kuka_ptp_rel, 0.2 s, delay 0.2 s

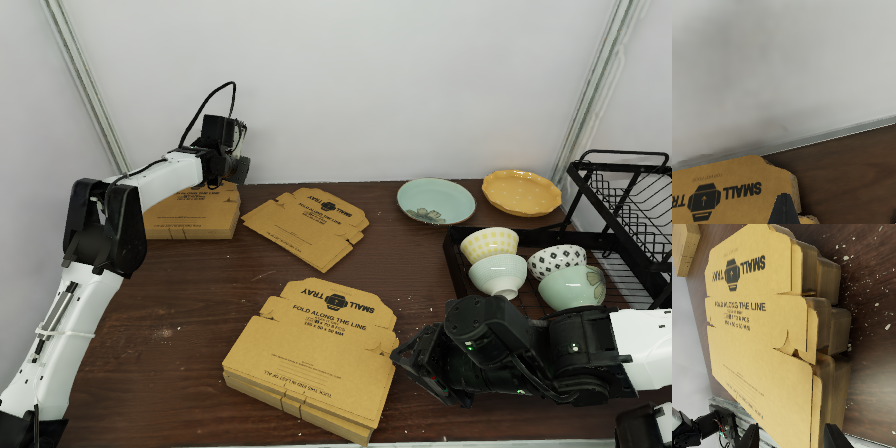R joints 73 65 29 -7 13 93, 132 -108 112, 43 61 -66, -24 -63 -74, 39. L joints -16 153 138 -20 -17 10, 687 255 106, 83 7 -55, -13 -94 -30, 0. Camera -191 -15 654, 76 1 -65, 0 -100 -2

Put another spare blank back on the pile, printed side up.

R: PTP_REL {A1 -7.78, A2 8.19, A3 4.89, A4 10.31, A5 -3.05, A6 -1.87}
R: GRIP(40.5)
L: PTP_REL {A1 -2.33, A2 -0.62, A3 -1.53, A4 -2.87, A5 0.51, A6 0.06}
